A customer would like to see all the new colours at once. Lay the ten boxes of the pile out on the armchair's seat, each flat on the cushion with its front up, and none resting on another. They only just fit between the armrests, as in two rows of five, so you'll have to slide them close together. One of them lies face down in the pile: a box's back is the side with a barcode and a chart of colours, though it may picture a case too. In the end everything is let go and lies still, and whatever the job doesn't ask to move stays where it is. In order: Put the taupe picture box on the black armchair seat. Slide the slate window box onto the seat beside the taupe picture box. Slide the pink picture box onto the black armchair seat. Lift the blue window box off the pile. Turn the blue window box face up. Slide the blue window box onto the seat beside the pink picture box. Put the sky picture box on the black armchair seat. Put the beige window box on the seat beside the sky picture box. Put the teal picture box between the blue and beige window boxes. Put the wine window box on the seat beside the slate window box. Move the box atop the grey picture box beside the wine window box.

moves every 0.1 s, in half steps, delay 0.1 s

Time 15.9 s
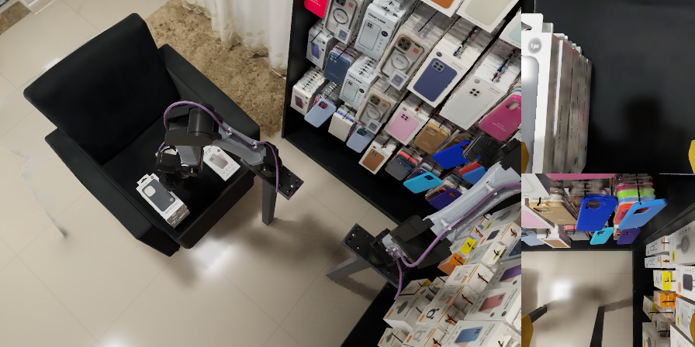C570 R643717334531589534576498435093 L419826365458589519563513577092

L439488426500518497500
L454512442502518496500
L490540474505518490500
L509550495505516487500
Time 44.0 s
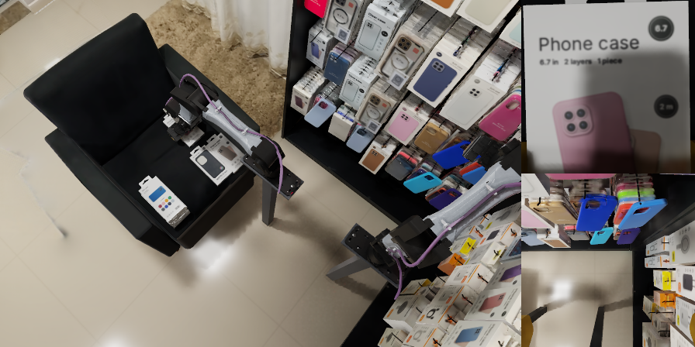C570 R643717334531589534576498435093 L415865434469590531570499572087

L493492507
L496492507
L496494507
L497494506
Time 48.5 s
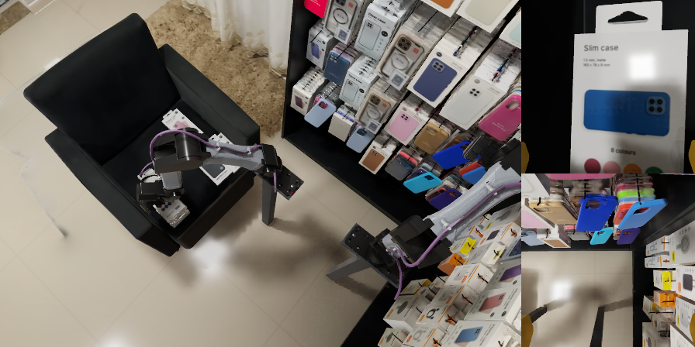C570 R643717334531589534576498435093 L404833348455587518566519573092

L523524516507506490500
L526524516507506490500
L525522515507504490500
L521516511506502492500
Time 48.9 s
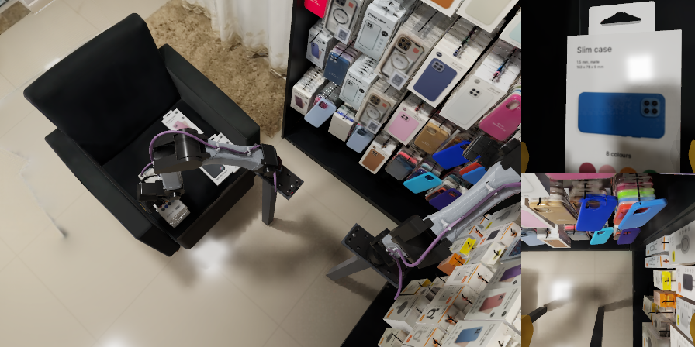C570 R643717334531589534576498435093 L405834349456587520568518572092

L515510508504502493500
L510506505
L506504500
L503502500
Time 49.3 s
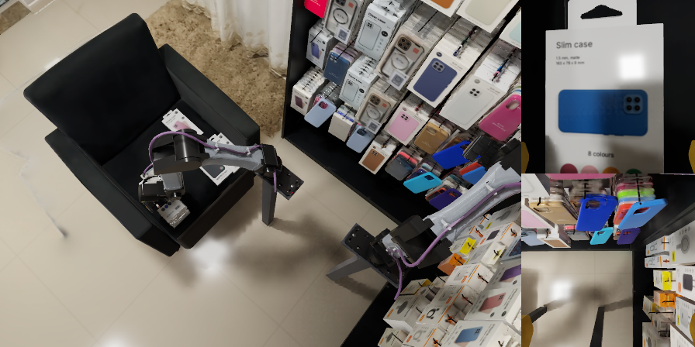C570 R643717334531589534576498435093 L407836350459588523569514571092

hold
hold
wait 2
L497508497499502501500
L496516496
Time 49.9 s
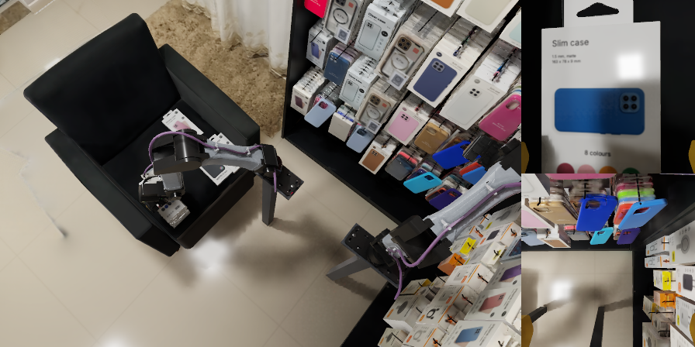C570 R643717334531589534576498435093 L407836350459588523569513571092

L497522497
L497522497
L492514494
L483508491498502507500
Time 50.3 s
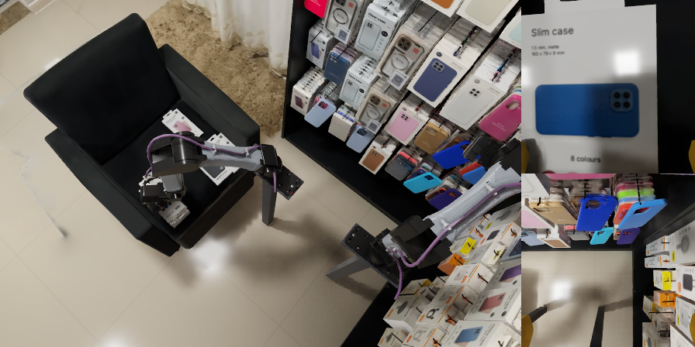C570 R643717334531589534576498435093 L408840350462589523570511570092

L478500488498502507500
L478500485500500506500
L486502488504500502500
L495504491509500495500
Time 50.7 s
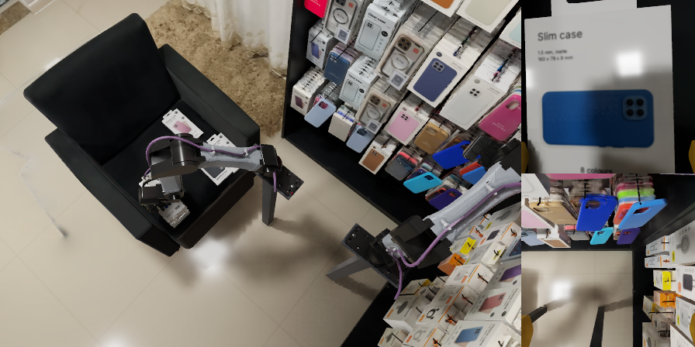C570 R643717334531589534576498435093 L406841349460589524571513569092

L503506497512500489500
L510508502516500485500
L513508502515500484500
L513508502515500484500
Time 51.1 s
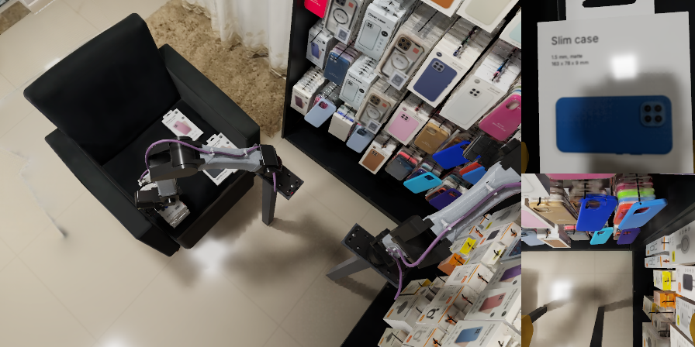C570 R643717334531589534576498435093 L404842348463589528571508570092

L514506500510500488500
L514504500507500490500
L514504500504500493500
L511504500
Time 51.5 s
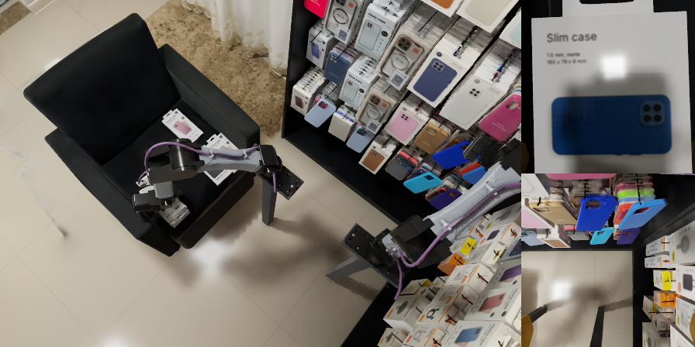C570 R643717334531589534576498435093 L404842349467589531571502570092

L507502499
L504502499
hold
hold
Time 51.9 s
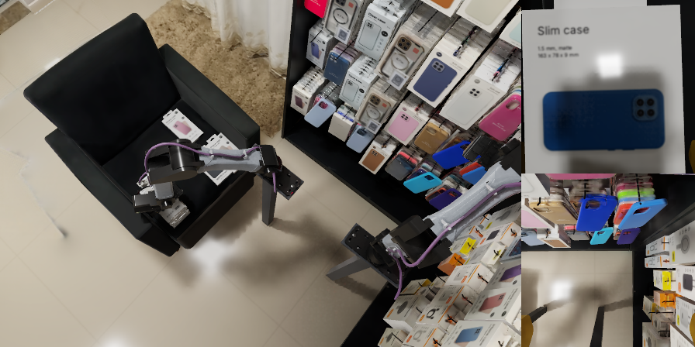C570 R643717334531589534576498435093 L405842349469589532571499570092

hold
hold
R484510512503498506500 L500500500500500500484
R471518524505498512500 L500500500500500500484
R448532543509496522495 L493486504498500504491
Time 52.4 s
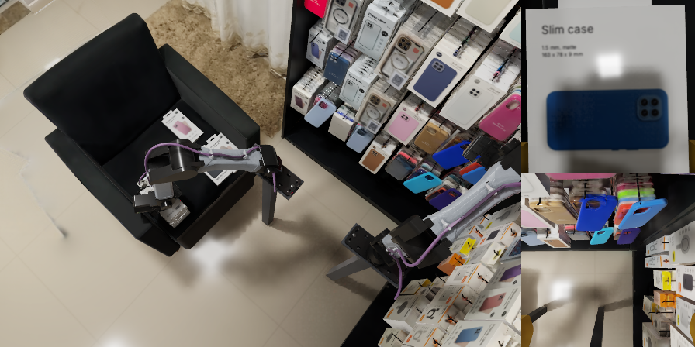C570 R643717335530589534576499435093 L405842348469589533571499570085

R432538556513496526495 L484472507498502507491
R414544572520496533492 L505446517500500503491
R404544582526496536495 L527420526500498500490
R396542588530498538493 L549392547
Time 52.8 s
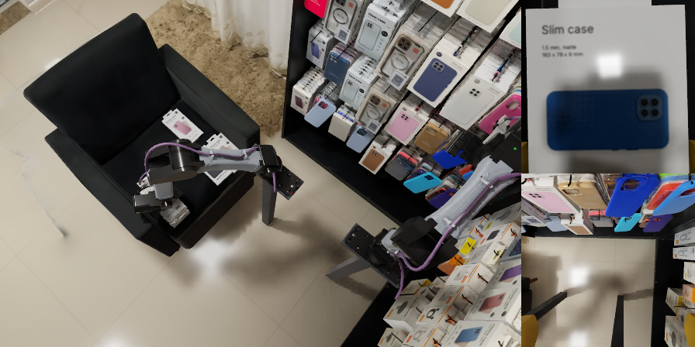C570 R632726343516592537578511439085 L407842349470589533571498570085

R396542591531498539495 L550372565500496506490
R396540594531500542493 L547372577498494507490
R396538597532500544495 L550380577498490507490
R396536600532500544493 L553386571497486506490
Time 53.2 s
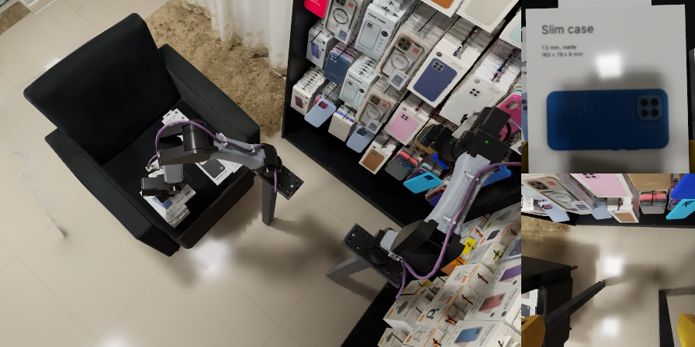C570 R616736355496590544576532444077 L418826360472589535573496568085

R397534601534500545495 L557390567497484506490
R396530602534500545493 L557390567497484506490
R396530605535498547495 L561392566496484504490
R396532608534498548493 L568396567496482501490
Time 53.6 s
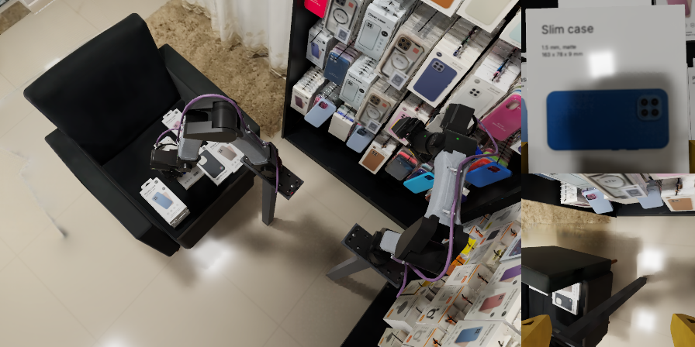C570 R600745367477582553569552449068 L427809373470589535573498569085

R397536610532496549495 L573400566497482500490
R396538611531496548493 L580410565497480497490
R394532610532496549495 L587420564497478497490
R393526611535496547494 L592434567496478496490
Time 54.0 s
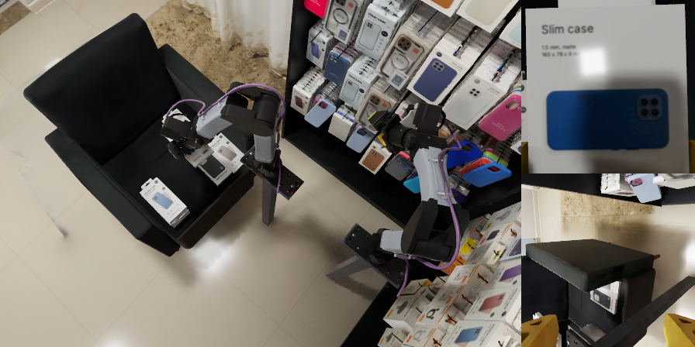C570 R584756380459570559556570456060 L438792388468588536573499568085

R393520611535496547500 L595444567496476496490
R391516609537496545495 L594458568496476496490
R390510608538496544500 L590466567496474498490
R390506605538496541500 L582474571497472503490
